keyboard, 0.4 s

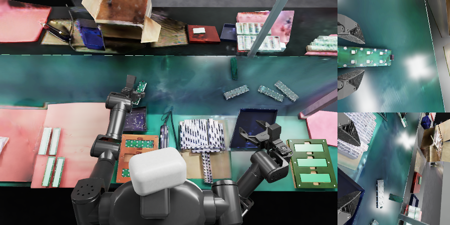R 396 1100 349, -33 56 76, 92 1 39, 92. L -211 1309 639, 20 79 58, 95 0 -32, 57. Camera 1337, -1 94 35, 100 1 0

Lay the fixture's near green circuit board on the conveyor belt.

L> a2 r47 s36
